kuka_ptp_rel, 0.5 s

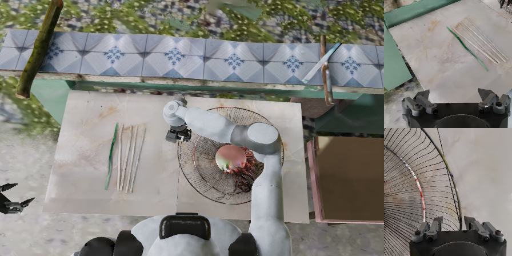R joints 15 83 -73 66 -12 11 -77, 495 29 53, -1 -5 -100, 27 96 -5, 40. L joints 151 -38 -108 -89 -41 6 69, 215 602 244, 51 -36 -79, -57 -82 1, 89. Camera 28 -5 1379, 37 -1 -93, 1 -100 1

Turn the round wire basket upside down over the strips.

R: PTP_REL {A1 1.29, A2 0.40, A3 -2.65, A4 -0.25, A5 2.11, A6 -0.18, A7 1.92}
R: GRIP(34.3)
L: GRIP(89.4)
